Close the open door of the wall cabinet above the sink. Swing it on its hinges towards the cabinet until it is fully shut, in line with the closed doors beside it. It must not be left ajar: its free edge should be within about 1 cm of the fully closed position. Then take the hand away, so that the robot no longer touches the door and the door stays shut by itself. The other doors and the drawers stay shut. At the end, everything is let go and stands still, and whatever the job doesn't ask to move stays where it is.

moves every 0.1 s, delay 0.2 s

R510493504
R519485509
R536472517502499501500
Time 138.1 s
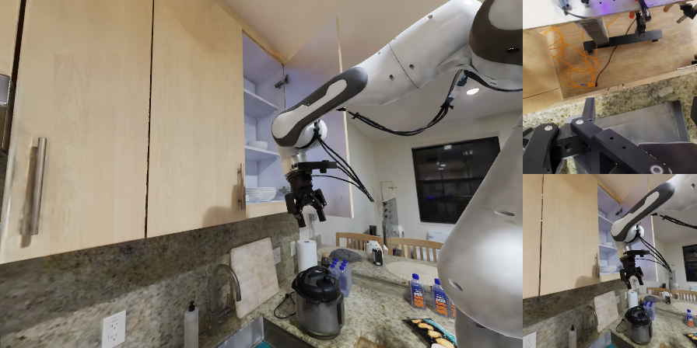C495 R540529391520596481416507446088e596450308

R550460523503499502500
R558452527504498504500
R561448528504498505500
R560448528505497505500
R558450529505497505500
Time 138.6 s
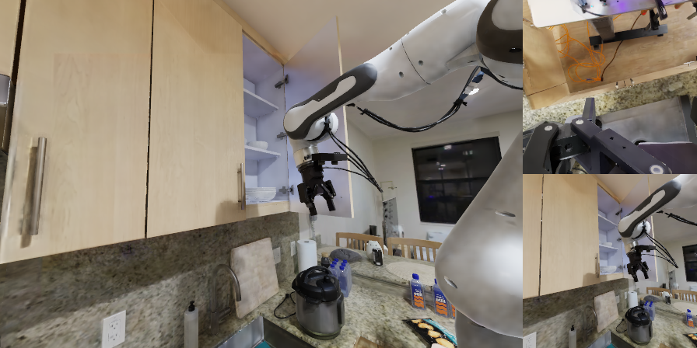C495 R553520399517597484416506446088e599451306

R556451530506497505500
R556451532507497506500
R555451534507496506500
R555451535507496507500
R554451537508496507500
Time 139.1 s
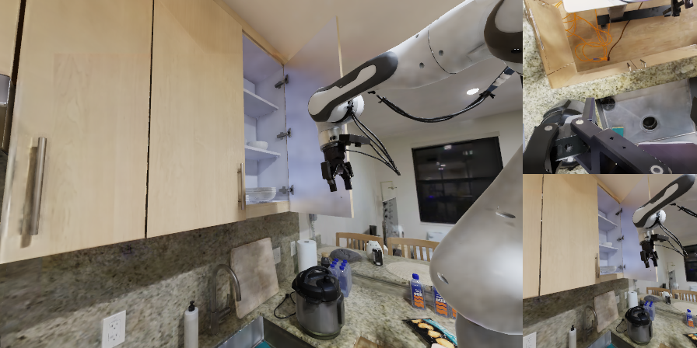C495 R574503412509599494417504444088e603452303

R553452539509496507500
R551452543509496508500
R549452546510496508500
R546452550511495510500
R544452552511495510500
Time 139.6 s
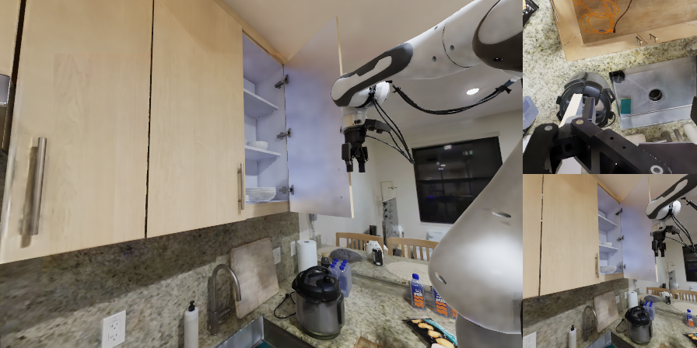C495 R594486424497600506419501442088e605452306

R544451554512495510500
R543450555512495510500
R537455551511495508500
R531459546510496506500
R518472532506497502500
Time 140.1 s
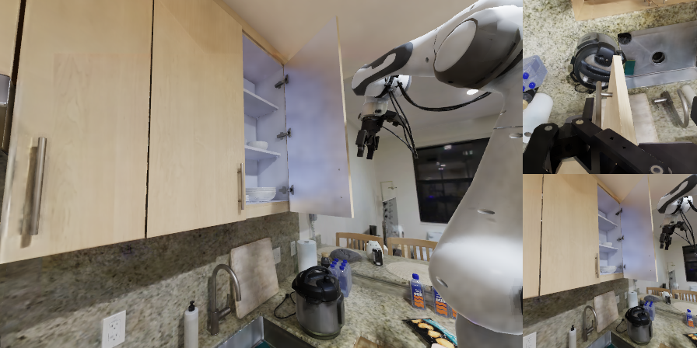C495 R611470440480596520422497438088e603450317

R508482520503497499500
R501489510500497498500
R499492505
R500493502
R501494501
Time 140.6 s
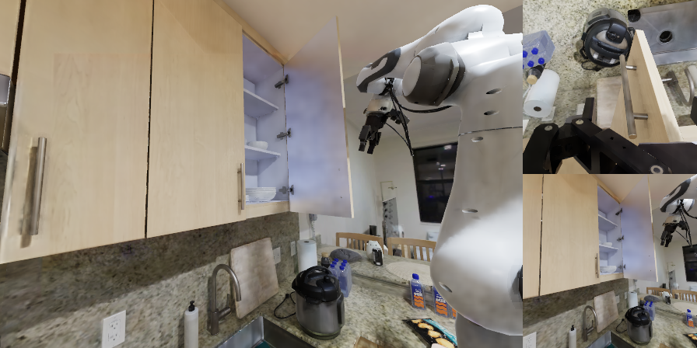C495 R616463450476593527423498436088e600450328

R501495501
R500497501
hold
hold
hold
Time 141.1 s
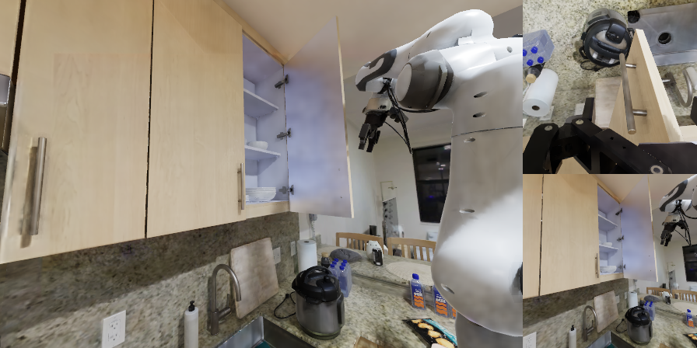C495 R617462450476594526424498435088e598450330

hold
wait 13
R503501507504499503500
R506502516507499506500
R509502531512497511500
R512503542516496514500
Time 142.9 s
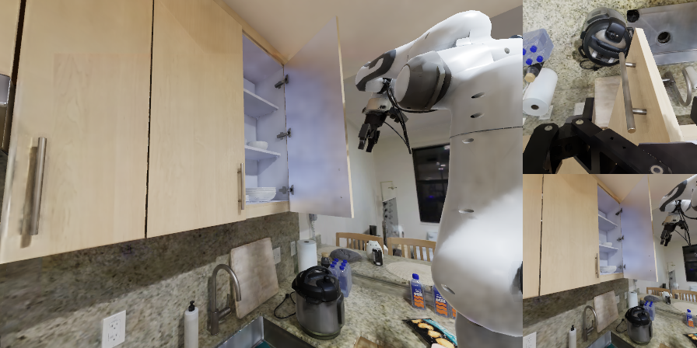C495 R616461451474593527424498435088e598450331

R509503549519496515500
R506504551519497514500
R498504549519497514500
R493503545519497514500
R487502538519497514500
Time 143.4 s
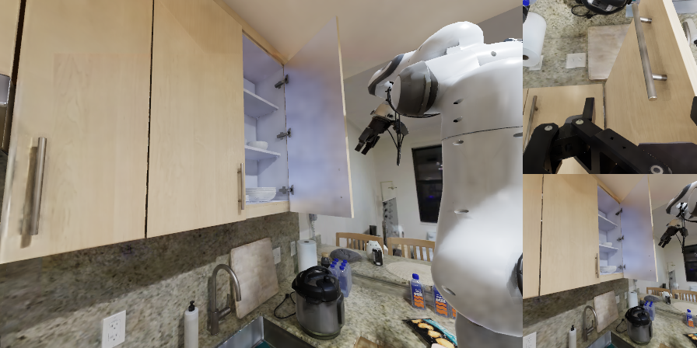C495 R616460464452577542430495429088e599451334

R482502532519497515500
R476502522514498511500
R469502513510499507500
R460499502506499503500
R455497493504499502500
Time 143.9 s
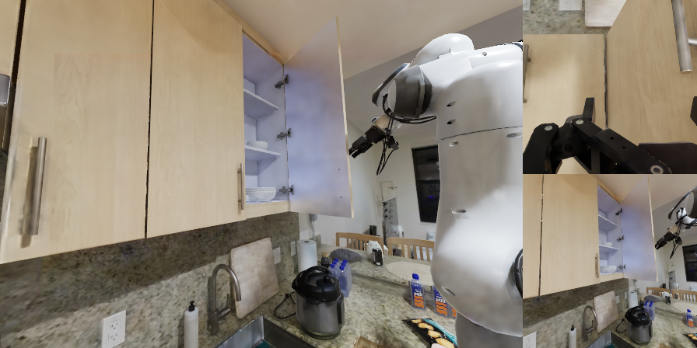C495 R609461476438557553434498425088e598451334

R454498484
R452499477
R459499478
R459500478
R460502479
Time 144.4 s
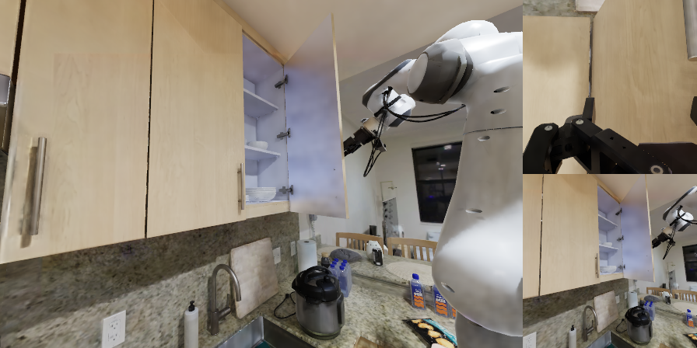C495 R594460474436554555435500424088e601450325

R457504480
R467504484499503499500
R466504485499503499500
R465504487499504499500
R461504488500504498500
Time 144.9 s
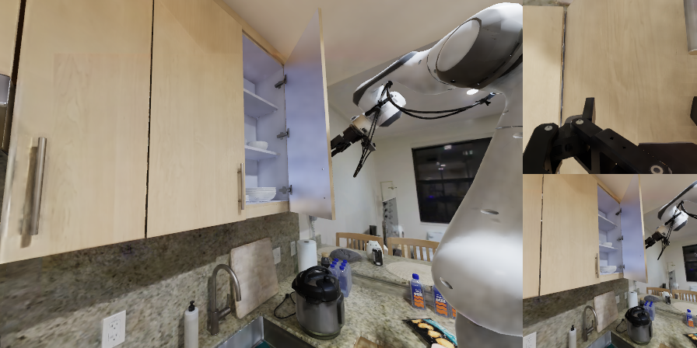C495 R578459468434552554436499423088e605451315

R469504491500503498500
R466505492499503498500
R465505495499503498500
R461504497499504498500
R468504498500504498500
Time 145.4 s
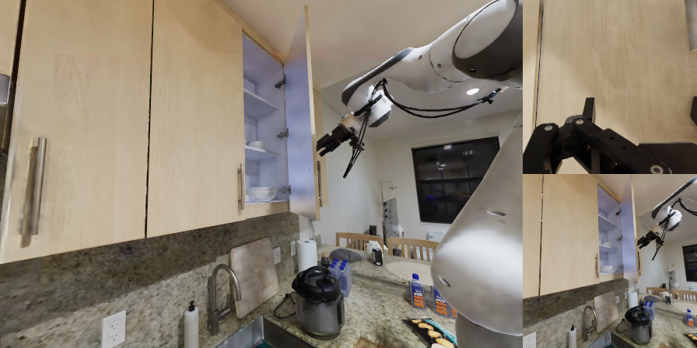C495 R564459464434552554436498423088e605451311

R466504500500503498500
R464504502500503498500
R460503504500504498500
R468503505500504498500
R464503509500503498500
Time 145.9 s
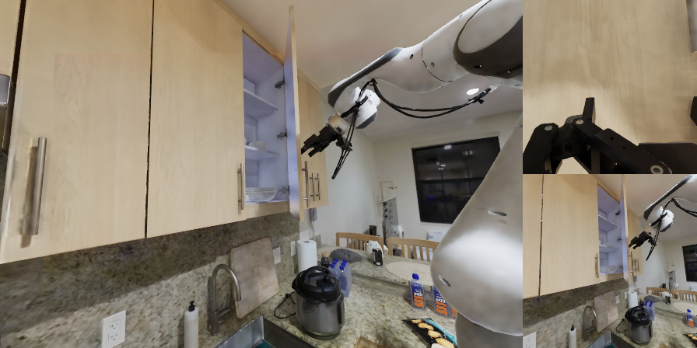C495 R549459463434552554436498424088e603451310

R462504513500503498500
R458504517500503498500
R465503516500503498500
R463501520500503498500
R462499524500504498500
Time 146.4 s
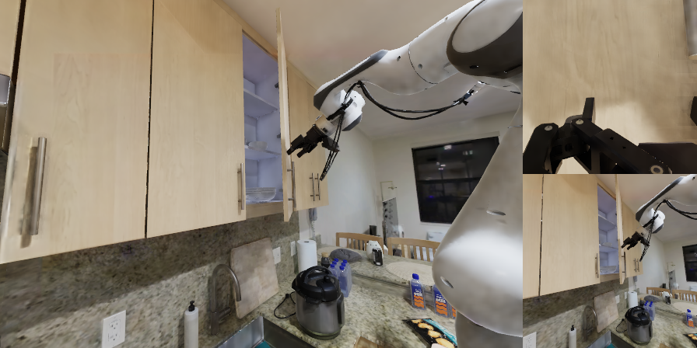C495 R535460463434552555435498424088e600450312

R458497527500504498500
R466498525500503498500
R464498528500503498500
R463498531501503498500
R460497534501504498500
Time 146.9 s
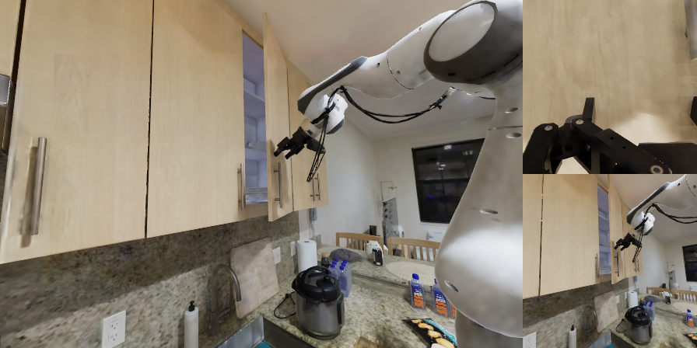C495 R521461467435553554435498424088e594449318

R466497530501503498500
R468498531501503499500
R473497530501503499500
R476497528501503499500
R478496526501503499500
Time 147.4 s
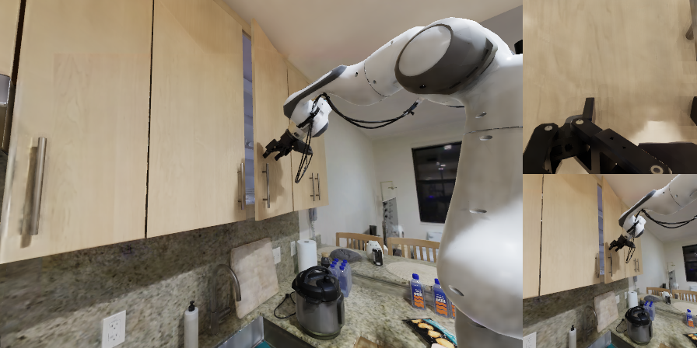C495 R509461473435553554435498424088e588449327

R482497522501503499500
R485497520501503499500
R488497519501503499500
R489497518501503499500
R489498517501503499500
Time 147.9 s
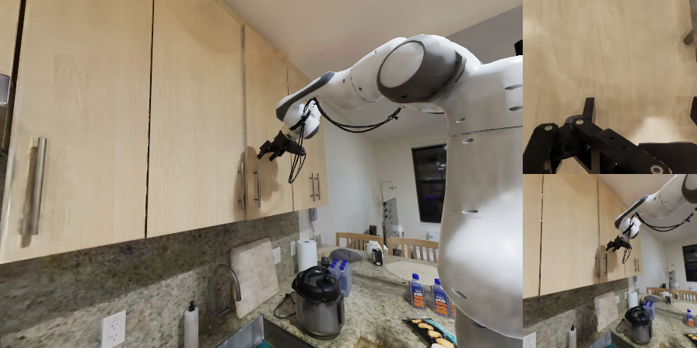C495 R503461478435553554435498424088e583450332

R488499517501503499500
R488499516501503499500
R491499515501503499500
R493499513501503499500
R495498512501503499500
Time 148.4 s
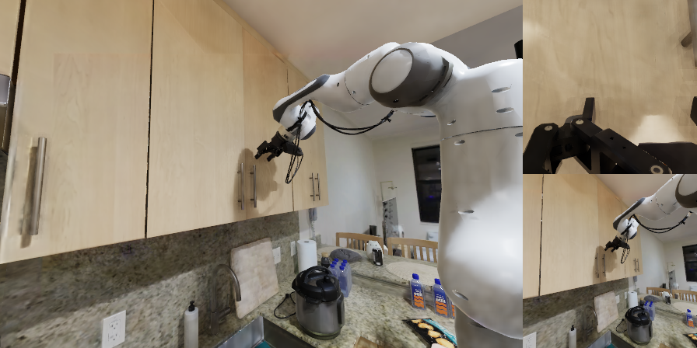C495 R500460481435553555434498425088e581450335

R496498510
R497499509
R497499509
R497500508
R498500506
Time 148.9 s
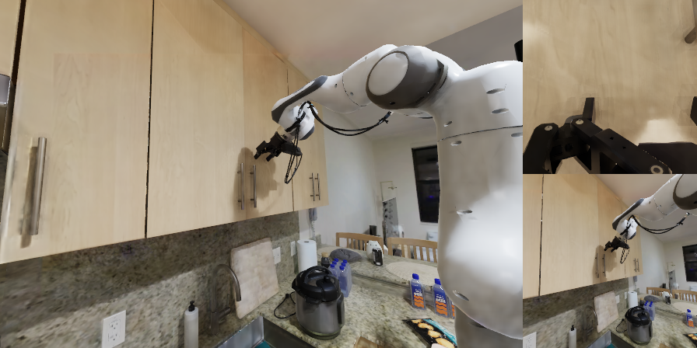C495 R499460482436553555434498425088e580451336

R499500504
R501500502
hold
R502499499
R502500499
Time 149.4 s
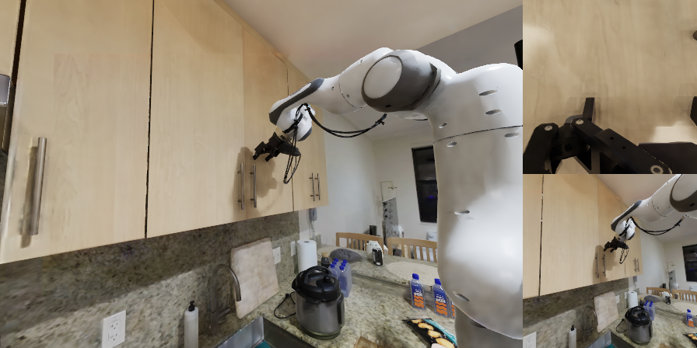C495 R498460484437553557432499426088e579451338

R502500499
R502500499
R502500499
hold
hold
R500501498
R500501498
R500501498
R500501498
R500501498
R500501498
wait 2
R511490489
R522480479
R535468466
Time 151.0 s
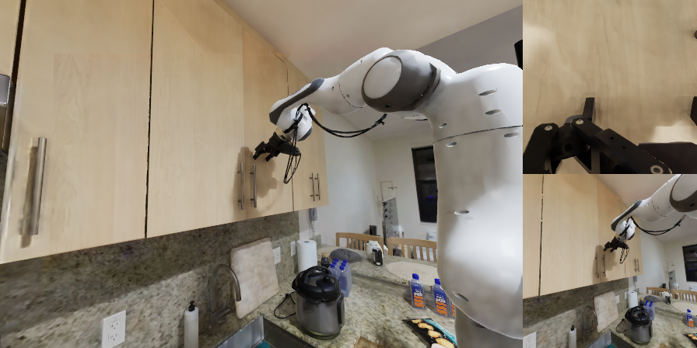C495 R499460484437553557432499427088e580451337

R544461455
R544463454
R541468456
R527484470
R514497484
